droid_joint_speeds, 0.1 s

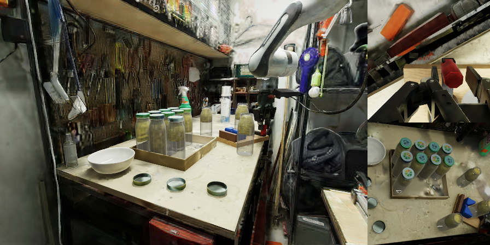R joints -19 9 -29 -127 8 136 -24, 371 -403 75, 0 0 -100, 50 86 0, 42. Camera 311 492 262, 46 -87 -19, -88 -47 -1

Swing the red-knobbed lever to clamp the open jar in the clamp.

[0.00, 0.02, 0.00, 0.04, 0.01, -0.03, 0.00, 0.98]
